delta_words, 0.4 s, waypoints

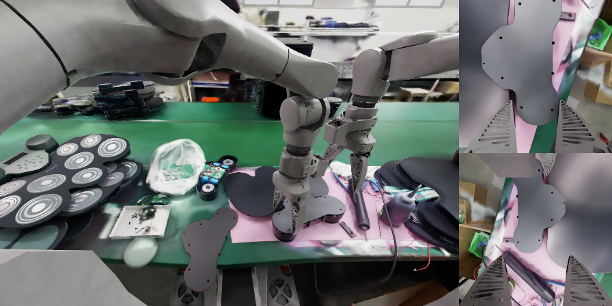R 359 418 443, 3 99 -10, -35 11 93, 119. L 176 495 342, 4 99 -10, 36 -11 -93, 86. Base. Camera 558, 0 59 81, 100 -1 0

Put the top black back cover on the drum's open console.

R right 0 tipaway 0 close 35 L right 1 up 8 near 2 tipaway 0 open 16 B500500500
